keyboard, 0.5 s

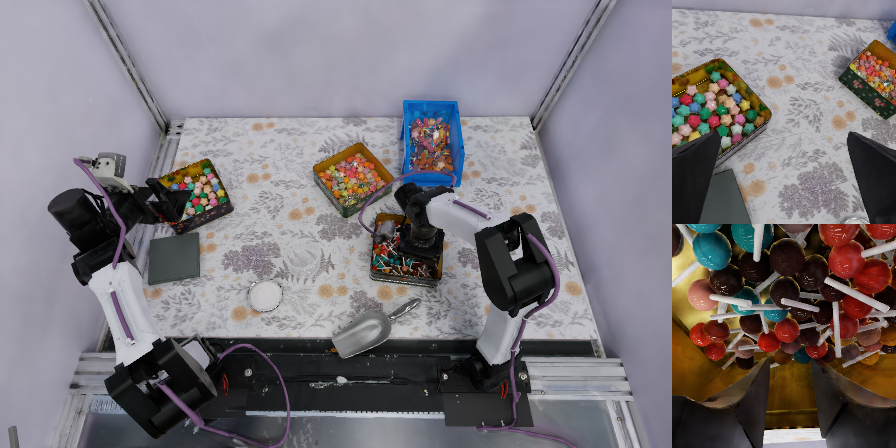R 226 937 434, 5 100 0, 28 -2 96, 32. L -367 691 480, 30 21 93, 93 -26 -25, 98. Camera 960, -1 87 50, 100 2 0

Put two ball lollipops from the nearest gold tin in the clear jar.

R> d1 f1 s1 x6
